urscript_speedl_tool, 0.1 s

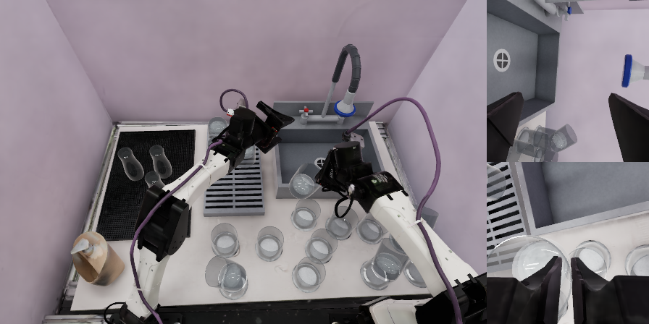R 235 720 450, -7 70 72, 93 30 -21, 9. L 131 690 608, 65 28 71, 32 -94 8, 85. Camera 934, 1 82 57, 100 -1 0

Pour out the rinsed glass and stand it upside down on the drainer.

speedl(in_tool([0.067, 0.071, 0.078, 0.02, 0.08, 0.05]), a=5) # right
rq_move(255) # right
speedl(in_tool([-0.004, 0.004, 0.011, -0.03, -0.15, -0.43]), a=5) # left
rq_move(1) # left
